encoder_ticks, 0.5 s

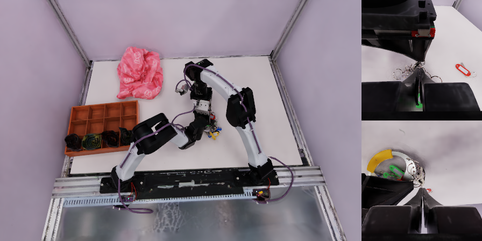R joints 31 138 128 -87 4 -38, 372 -118 72, -6 -11 -99, 94 -34 -1, 3. L joints -60 126 58 61 -36 -16, 343 -113 62, 91 -40 -10, -38 -90 21, 2. Camera -177 47 947, 47 -2 -89, -5 -100 0
2405,3621,3508,1064,2095,1612,3,1361,3485,2706,2745,1634,1863,2

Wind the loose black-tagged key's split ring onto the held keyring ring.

2396,3591,3428,1118,2097,1604,0,1352,3511,2716,2728,1600,1847,0
